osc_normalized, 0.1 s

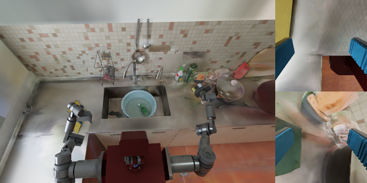R 693 -673 309, 77 -41 -50, 14 -65 75, 74. L 376 388 291, 3 -2 -100, 2 -100 2, 74. Camera -97 -2 1413, 56 -3 -83, -5 -100 1

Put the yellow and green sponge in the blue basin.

[-0.006, -0.004, -0.066, -0.003, 0.010, -0.020, -1.00, 0.000, 0.000, 0.000, 0.000, 0.000, 0.000, -1.00]
